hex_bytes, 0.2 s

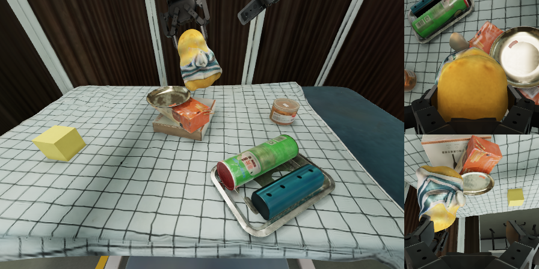R 90 23 401, -72 64 27, -35 0 -94, 85. L -35 91 543, 24 87 -43, -96 27 2, 73. Camera 340, -1 64 77, 100 2 0

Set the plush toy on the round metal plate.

7FE8017FD8008008000008288937D09458CE6299B8
